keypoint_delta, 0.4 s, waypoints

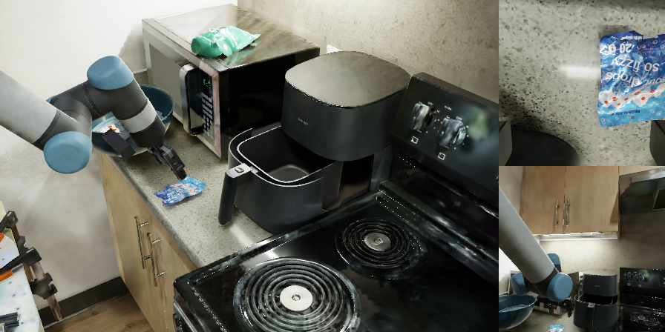R -177 660 967, 33 92 21, -61 3 79, 85. Camera 787, 0 56 83, 100 0 0

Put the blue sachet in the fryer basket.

R455512543503498504508500496
